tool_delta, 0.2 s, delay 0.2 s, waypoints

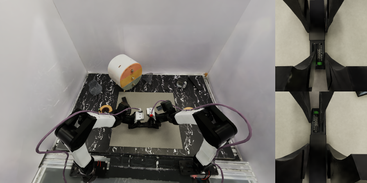R 53 792 341, -87 50 -1, -2 -1 100, 34. L -6 789 333, 85 53 1, 1 -1 -100, 16. Camera 817, -2 78 62, 100 3 0

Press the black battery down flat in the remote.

R500500500499501500484 L520496487503503504499
